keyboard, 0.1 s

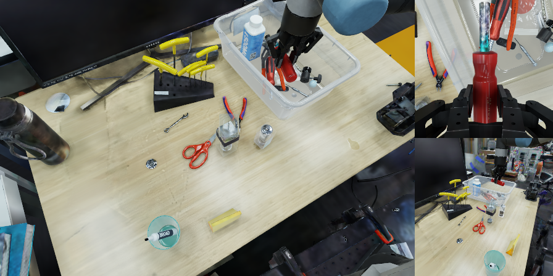R 195 511 484, 0 100 1, 98 -1 19, 26. Camera 715, -1 89 46, 100 1 0

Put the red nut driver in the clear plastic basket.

> d15 f15 w17 x26
